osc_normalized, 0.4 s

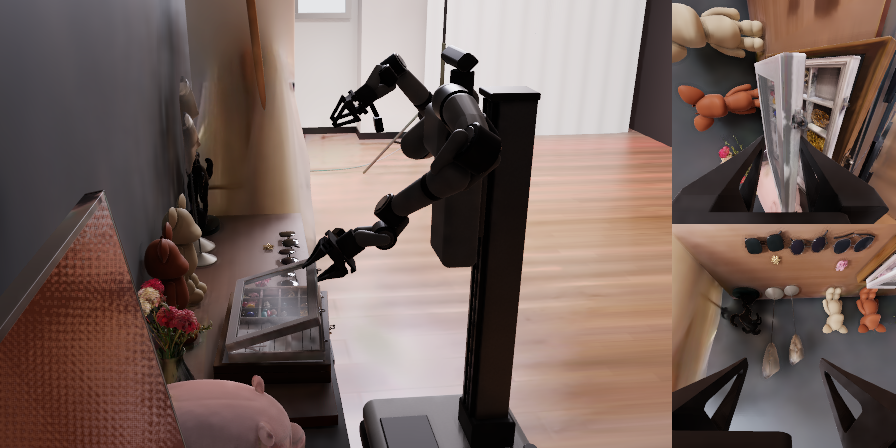R 280 -253 399, 78 0 -62, 2 100 2, 89. L 382 228 143, 79 -5 -61, -60 5 -79, 42. Camera 482 1800 838, -9 -93 -34, -100 10 0

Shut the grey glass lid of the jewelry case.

[0.000, 0.000, 0.000, 0.000, 0.000, 0.000, -0.99, -0.110, 0.003, -0.190, -0.007, -0.012, 0.007, 0.07]
